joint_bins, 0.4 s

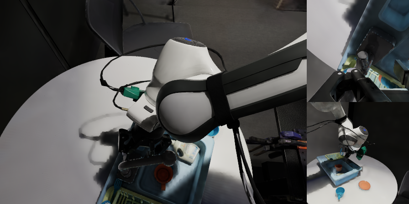R joints -21 34 17 -103 43 142 -141, 709 25 153, 28 52 -81, -92 -10 -38, 52. Camera 652 127 721, 4 -45 -89, -100 -10 0

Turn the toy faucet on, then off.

127 129 128 127 129 129 126 156
